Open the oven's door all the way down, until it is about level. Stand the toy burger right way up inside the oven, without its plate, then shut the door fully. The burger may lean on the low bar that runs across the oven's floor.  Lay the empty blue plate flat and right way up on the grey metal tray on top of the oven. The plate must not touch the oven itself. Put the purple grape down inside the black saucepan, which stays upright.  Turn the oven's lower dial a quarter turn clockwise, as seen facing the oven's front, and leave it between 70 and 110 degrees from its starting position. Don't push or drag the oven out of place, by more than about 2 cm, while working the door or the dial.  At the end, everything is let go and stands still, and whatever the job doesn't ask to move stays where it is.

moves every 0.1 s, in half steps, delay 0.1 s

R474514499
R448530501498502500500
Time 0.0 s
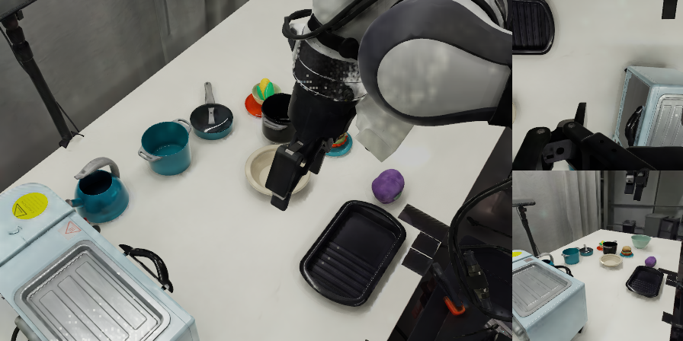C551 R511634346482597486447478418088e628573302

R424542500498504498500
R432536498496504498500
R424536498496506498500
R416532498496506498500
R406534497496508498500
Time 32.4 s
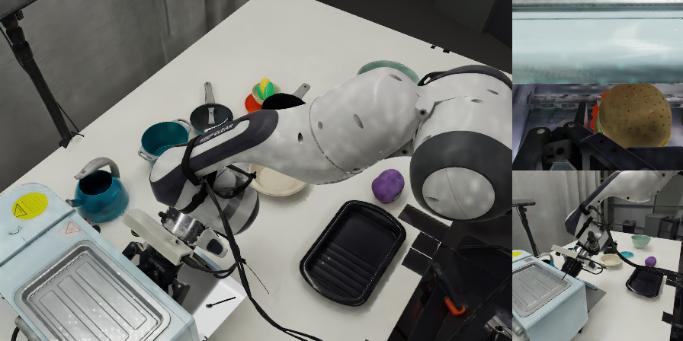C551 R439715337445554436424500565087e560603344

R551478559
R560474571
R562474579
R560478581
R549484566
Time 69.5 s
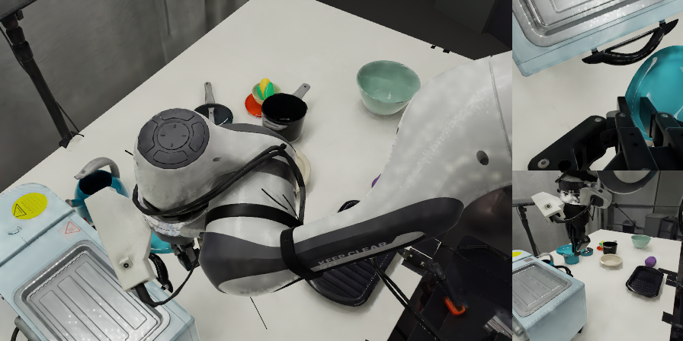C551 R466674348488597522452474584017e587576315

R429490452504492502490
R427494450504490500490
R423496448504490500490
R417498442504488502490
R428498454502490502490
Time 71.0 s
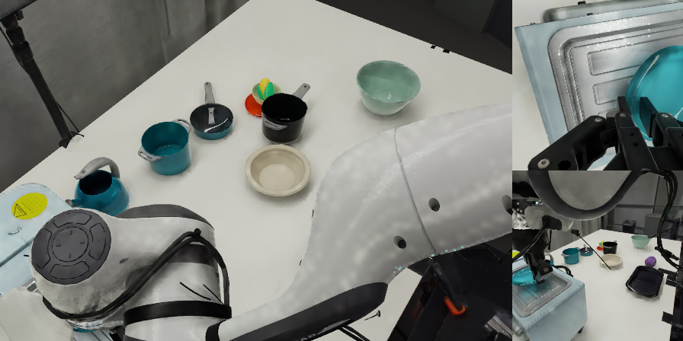C551 R443681321484597521437474573017e569585310

R468510502502498506490
R470508504
R472510505
R474512503
R474510503
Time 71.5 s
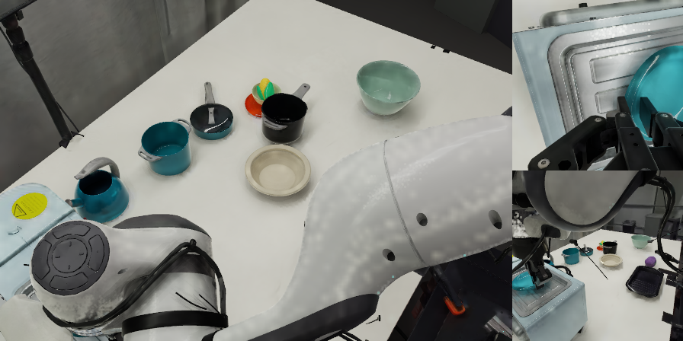C551 R442684321484596521436474572017e567587308

R476506503
R476502503
R478498503
R478496503
R478494503
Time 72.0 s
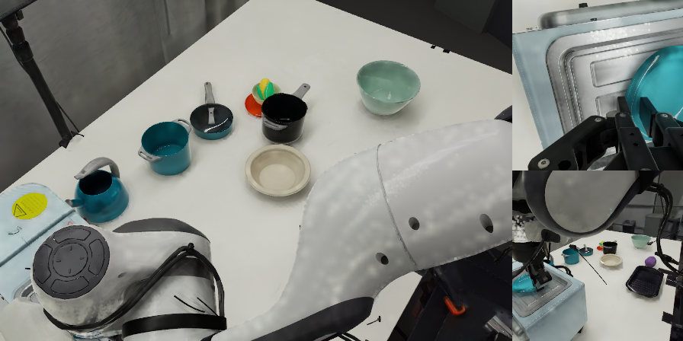C551 R441686321484596521436474572017e567587308

R478494503
R480496503
R484498501
R488498501
R492498500
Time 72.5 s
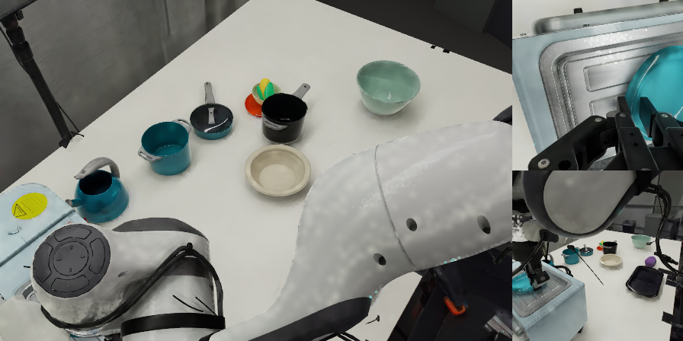C551 R439685321482596521437472572017e566588308

hold
hold
hold
hold
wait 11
R504500500500500500515
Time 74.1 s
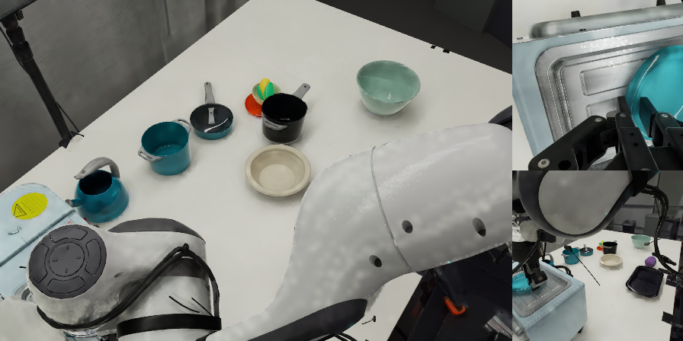C551 R438685321482596521437472572017e566588308

R502500500500500500515
R502500500500500500515
R502500500500500500508
hold
hold
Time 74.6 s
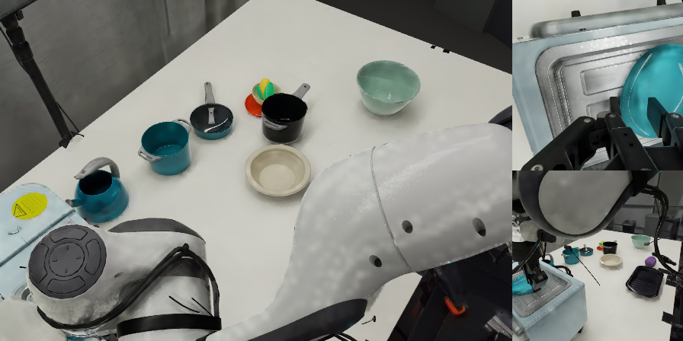C551 R438685321482596521437472572032e567587308

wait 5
R504472502
R506444504
R529440521498498498500
R552446537
R569462549496494496500
R583482556496494496508
R591492555494492496508
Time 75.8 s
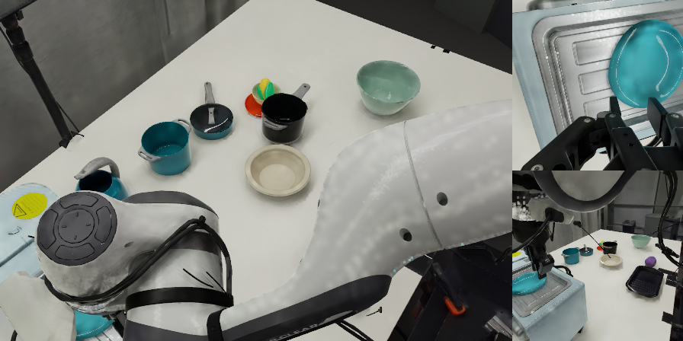C551 R445677328483596522436473572034e573583310

R593498553494492496506
R572498534494492500500
R568498535494492500500
R570498536492492502500
R576498544492492500500
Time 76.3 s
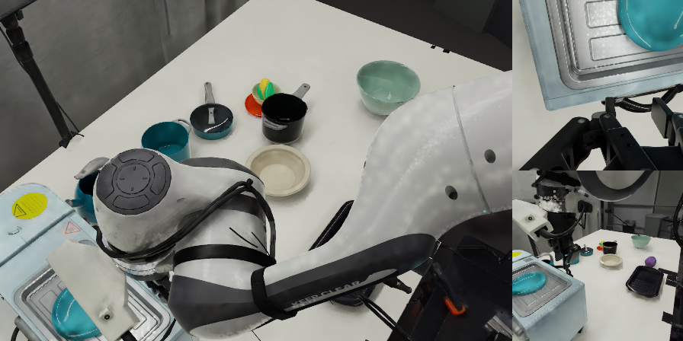C551 R459677337487597520433476570040e582578313

R562496537494494502500
R564494539494494502507
R566494539494492502507
R574496544494492502506
R560496535494494504500
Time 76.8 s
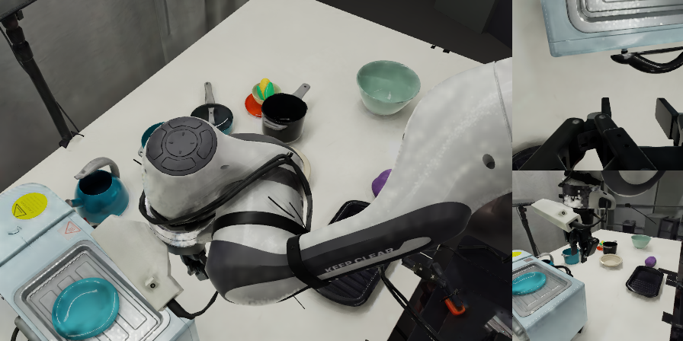C551 R472677347489598518430480569047e591575315

R562494537494494504500
R566494539494492504500
R572496544494492502500
R558494535494492504500
R560494537494494504508
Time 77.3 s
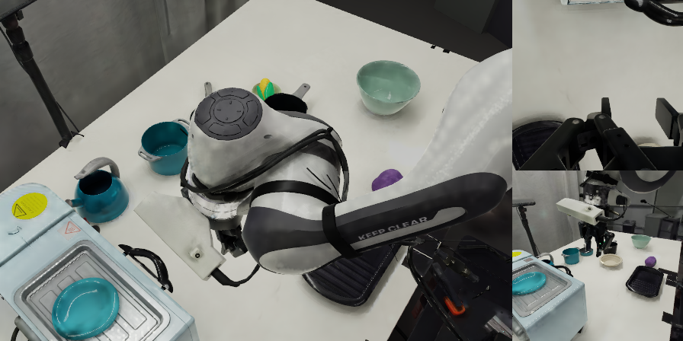C551 R484677356490598516428482568047e600573317

R562494539494492504508
R570496546494492502506
R556496537494494504500
R560494537494494504500
R564494539494494502500
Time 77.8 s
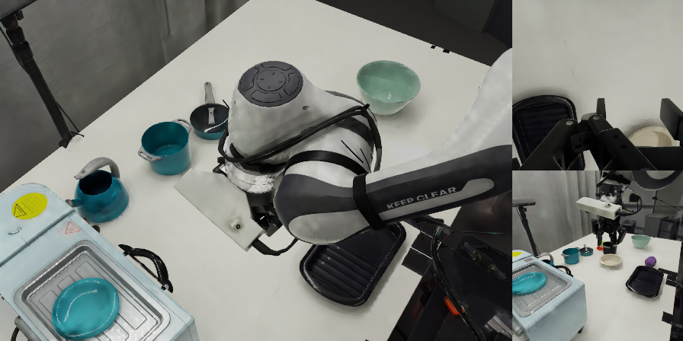C551 R496677364491599513427485566055e608572318

R570494544494492502500
R558494535496494502500
R562492537496494502508
R566492539496492500508
R576494546496492500506
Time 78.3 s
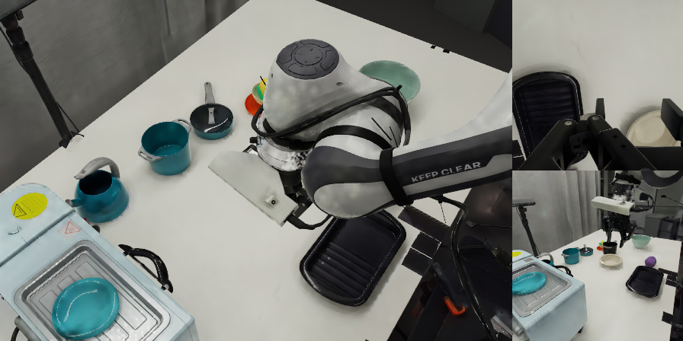C551 R507677372492599511425487565063e615571319

R564492539496494500500
R566492541498494500500
R568492543498492498500
R577492550498492498500
R562492543498492498500
